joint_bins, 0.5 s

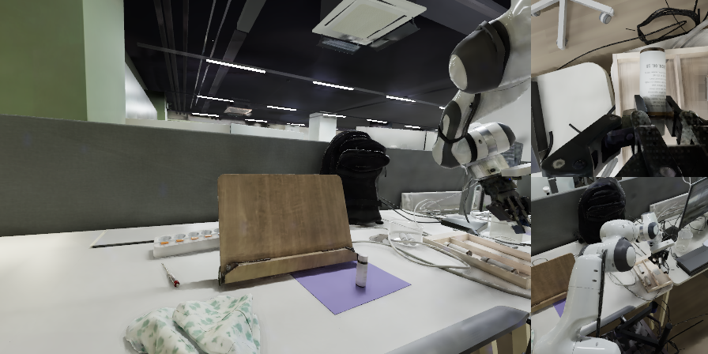R joints -39 58 -26 -68 -3 112 -38, 319 -645 129, -46 -10 -88, 22 95 -22, 23. Camera 51 311 305, 92 -39 -10, -38 -92 5

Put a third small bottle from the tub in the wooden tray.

128 129 128 129 128 127 127 0
